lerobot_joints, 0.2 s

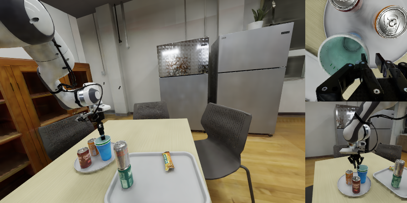R joints 20 41 2 -97 -8 131 70, 603 225 123, -8 -10 -99, 70 70 -13, 24. Camera 87 -302 482, 92 30 -24, 29 -95 -10
{"j1.pos": 19.8, "j2.pos": 41.3, "j3.pos": 1.8, "j4.pos": -97.0, "j5.pos": -7.6, "j6.pos": 131.2, "j7.pos": 69.7, "grip.pos": 27}

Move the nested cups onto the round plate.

{"j1.pos": 19.7, "j2.pos": 39.2, "j3.pos": 2.2, "j4.pos": -97.2, "j5.pos": -7.3, "j6.pos": 128.8, "j7.pos": 69.2, "grip.pos": 33}
